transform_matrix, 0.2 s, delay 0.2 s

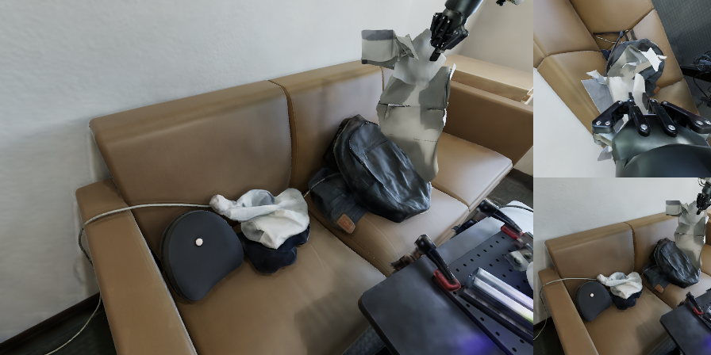R 560 -230 566, 17 -7 -98, -90 40 -18, 25. Camera 99 570 754, 64 -38 -66, -47 -88 5
matrix: -0.403 -0.900 0.167 0.560 -0.915 0.397 -0.071 -0.230 -0.002 -0.181 -0.983 0.566; gripper: 0.025

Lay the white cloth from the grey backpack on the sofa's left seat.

matrix: -0.390 -0.906 0.164 0.558 -0.921 0.384 -0.069 -0.228 0.000 -0.178 -0.984 0.568; gripper: 0.000
